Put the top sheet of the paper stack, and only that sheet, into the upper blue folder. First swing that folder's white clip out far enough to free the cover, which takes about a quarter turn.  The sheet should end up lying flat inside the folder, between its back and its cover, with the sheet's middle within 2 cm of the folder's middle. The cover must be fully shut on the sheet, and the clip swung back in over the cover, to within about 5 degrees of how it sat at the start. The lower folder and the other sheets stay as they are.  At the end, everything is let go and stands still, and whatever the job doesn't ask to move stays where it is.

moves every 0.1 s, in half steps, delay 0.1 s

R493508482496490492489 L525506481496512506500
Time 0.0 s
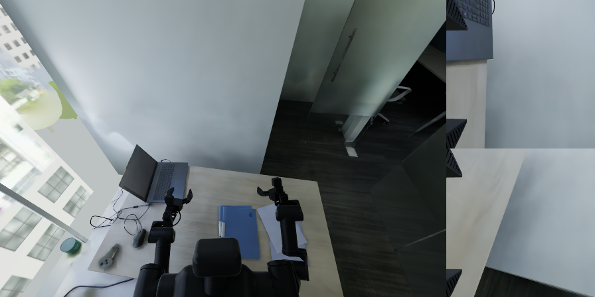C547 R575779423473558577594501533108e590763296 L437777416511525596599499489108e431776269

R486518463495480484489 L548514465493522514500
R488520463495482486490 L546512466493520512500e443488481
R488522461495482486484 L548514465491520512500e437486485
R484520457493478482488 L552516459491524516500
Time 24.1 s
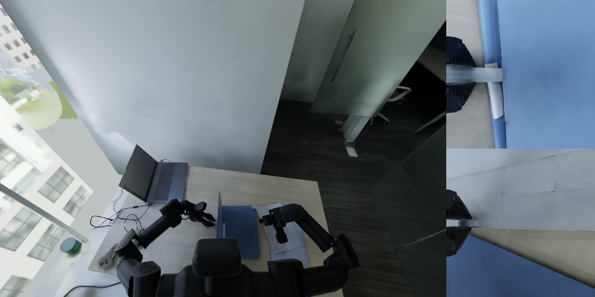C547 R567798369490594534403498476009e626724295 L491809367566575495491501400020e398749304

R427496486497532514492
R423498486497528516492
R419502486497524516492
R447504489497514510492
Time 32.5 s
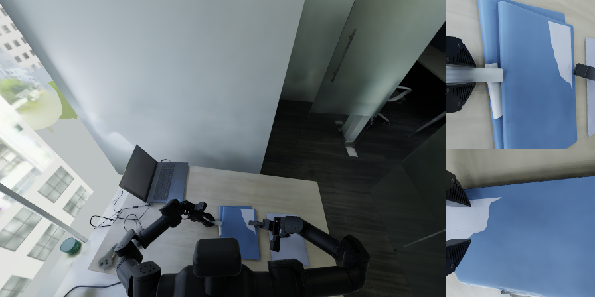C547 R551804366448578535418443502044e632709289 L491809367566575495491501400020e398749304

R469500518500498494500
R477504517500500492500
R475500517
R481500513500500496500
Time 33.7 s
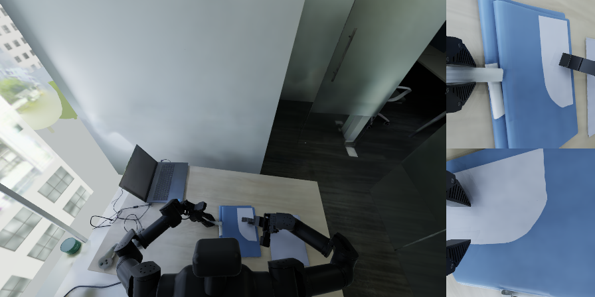C547 R542806371453580536414449501044e628719294 L491809367566575495491501400020e398749304

R502508492
R502508492e498510496
R502508492e498510496
R502508494
R502508494
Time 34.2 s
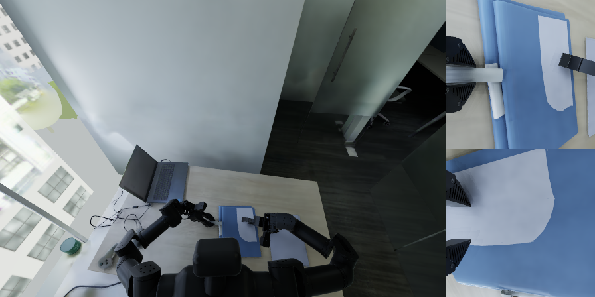C547 R542806371453580536414449501044e628720294 L491809367566575495491501400020e398749304

R502508494
R502508494 L500500500500500500526
R502508494 L500500500500500500526
R502506494 L499494482498492500522
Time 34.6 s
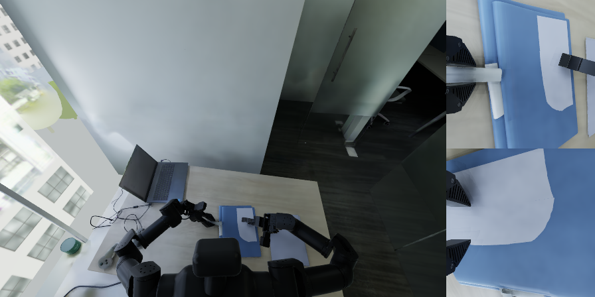C547 R542806371453580536414449501044e628720294 L491809367566575495491501400029e397749303

R502506494 L498486466498484500509
R502506494 L501490452500488498500
R502506494 L505496448500494496500
R502506494 L513502447496494496500
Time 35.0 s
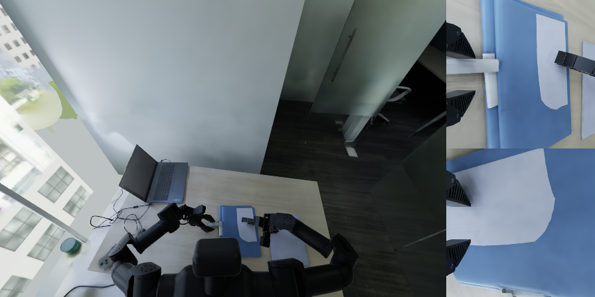C547 R542806371453580536414449501044e628720294 L491806360568574500499501400044e393749298

R502506496 L517502451494494498500
R502506496 L527500453494494496500
R502506494 L530500460494494496500
R502506494 L534500466492494498500
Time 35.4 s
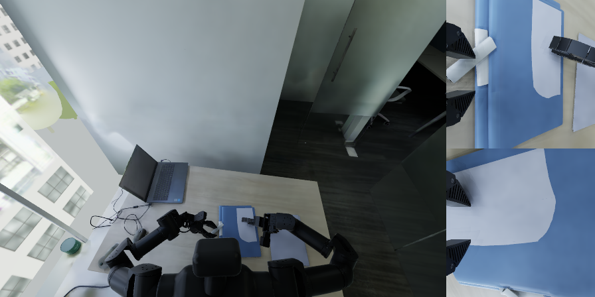C547 R542806371453580536414449501044e628720294 L496806351570572501504497400044e392751292

R502506496 L533500476494494498500
R502506496 L525500485
R502506496 L521502489
R502506494 L520502493498498500500
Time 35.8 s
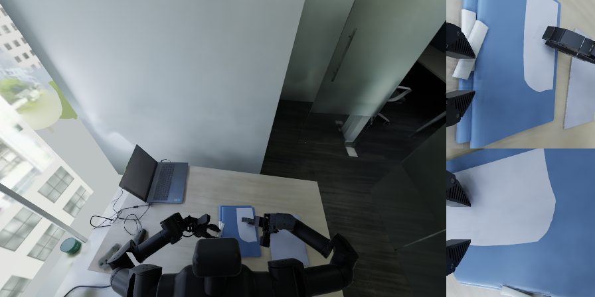C547 R542806371453580536414449501044e628720294 L502806347571571501507494400044e394753291

R502506494 L519502491
R502506496 L512502493
R502506496 L512504493
R502506494 L514504495
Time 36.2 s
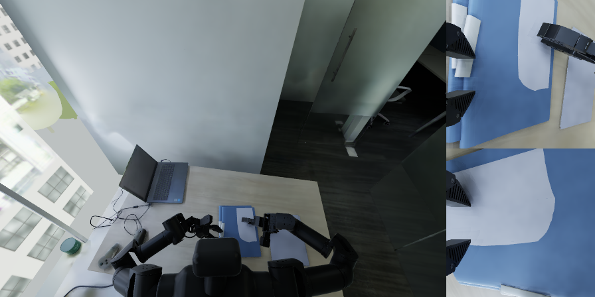C547 R542806371453580536414449501044e628720294 L505806346571570501507493400044e396755292

R502506494 L514504497
R502506496 L510502499
R502506494 L506502498
R502506496
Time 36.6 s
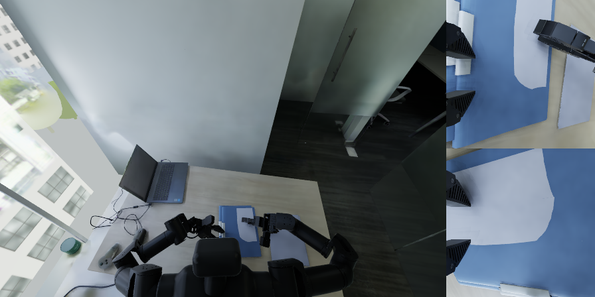C547 R542806371453580536414449501044e628720294 L508806345571570500507493400044e397756293

R502506496
R502506496
R502506496 L500504500
R502506496
R502506496
R502506496
R502500500 L490492499
R502496504 L482480499
R502480500 L470458500500498500516
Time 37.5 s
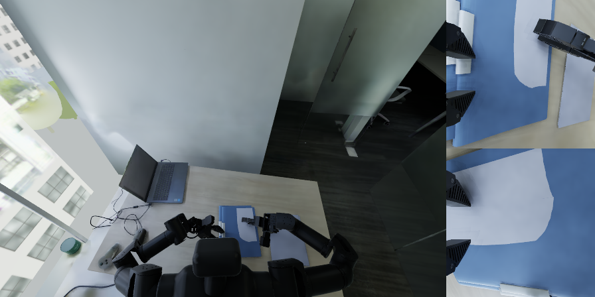C547 R542806371453581536414449501044e628720294 L507805345571570500507493400044e396755292

R502464498 L462444502500498500516
R526438505502500498519 L456430502502498500536
R547426513502500498519 L456424502502500500528
R563418519502500498537 L454420503502500500540
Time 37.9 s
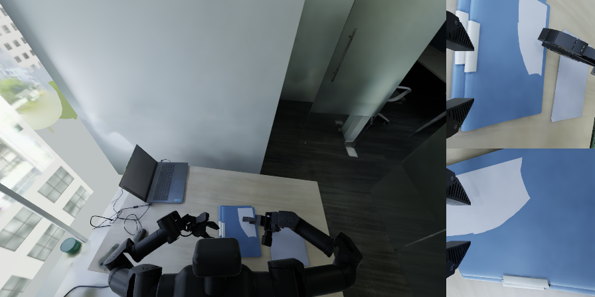C547 R544799370453581534414450502053e629714293 L499793344571570500508492401071e391750291

R565416520502500500528 L454422507502498500530
R555434521504502498540 L472452506502498500521
R537458516504502498529 L490484505502500502509
R520472507502500500519
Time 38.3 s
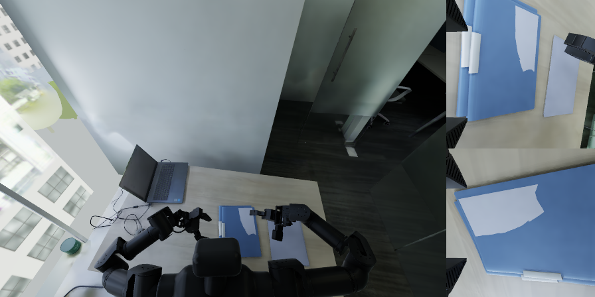C547 R555785373454581535414450502094e632703290 L493781345571570501508493401107e386745291

R518476507500500500508
R516478509
R514482509
R512482507
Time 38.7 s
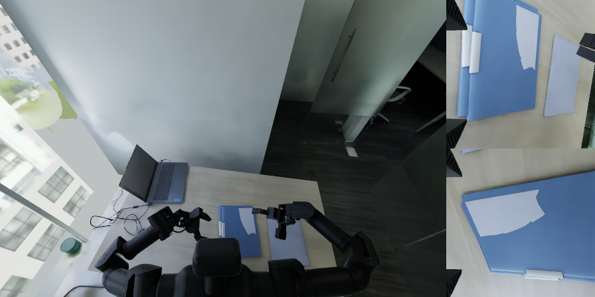C547 R558782373453581534414450502108e632700289 L493781345571571501508493401108e386745291

R510482507
R510482507
R508486506
R506490506
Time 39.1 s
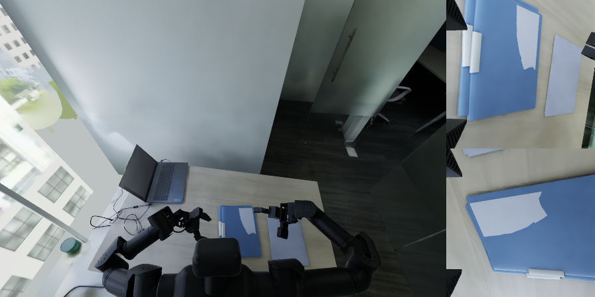C547 R560780373453581535414450502108e633699288 L493781345571571501508493401108e386745291

R502494504
R500494504
R500494504
R500494504
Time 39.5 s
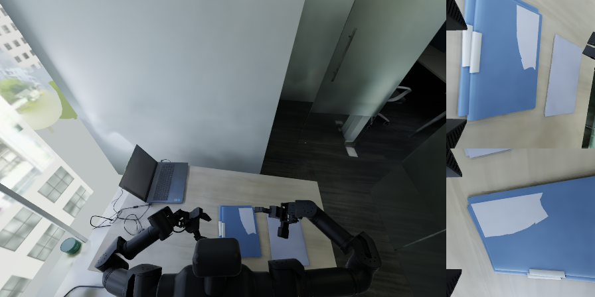C547 R561779374453581535414450502108e633698288 L493781345571571501508493401108e386745291

hold
hold
hold
hold
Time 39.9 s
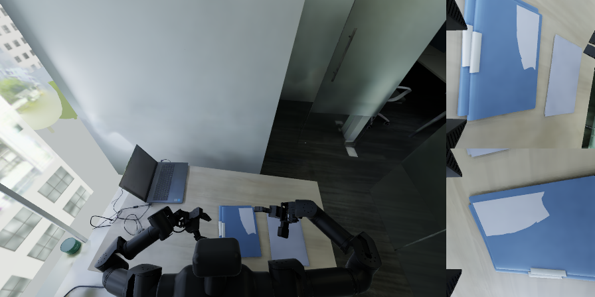C547 R560779374453581535414450502108e633698288 L493781345571571501508493401108e386745291

hold
hold
hold
hold
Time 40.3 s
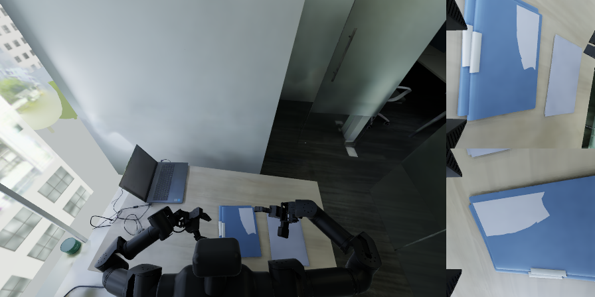C547 R561778374453581535414450502108e633698288 L493781345571571501508493401108e386745291

hold
hold
hold
hold
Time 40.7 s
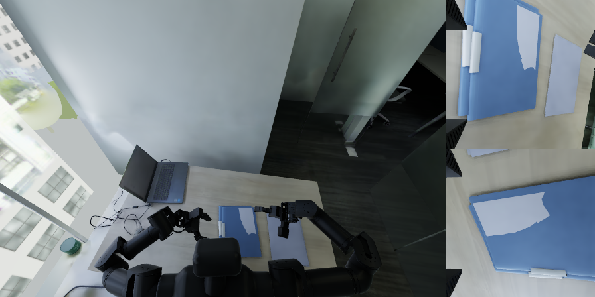C547 R561778374453581535414450502108e633698288 L493781345571571501508493401108e386745291

hold
hold
hold
hold
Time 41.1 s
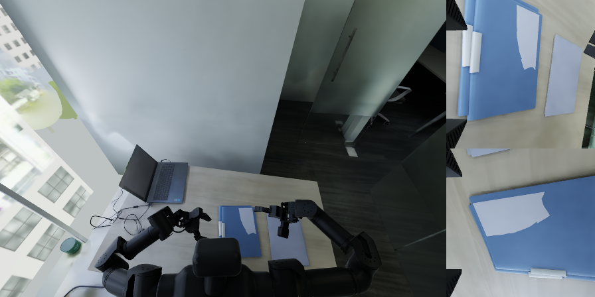C547 R561778374453581535414450502108e633698288 L493781345571571501508493401108e386745291

done
